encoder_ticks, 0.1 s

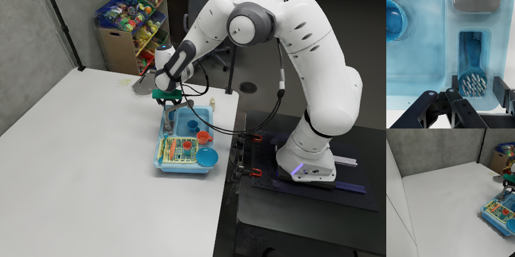R joints -18 44 -3 -104 5 146 56, 599 -223 116, 0 3 -100, 98 18 0, 49. Camera 300 543 908, 14 -63 -76, -98 -22 0
1842,2553,2018,870,2110,3713,2680,49

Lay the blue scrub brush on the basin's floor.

1842,2549,2018,864,2110,3715,2679,8
